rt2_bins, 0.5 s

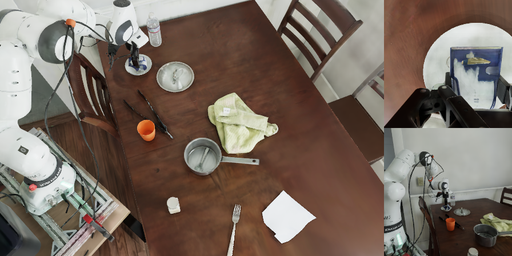R 628 179 56, -2 -1 -100, 69 72 -2, 55. Camera 109 -629 1123, 34 30 -89, 64 -76 0

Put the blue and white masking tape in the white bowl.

0 128 128 128 128 128 128 210
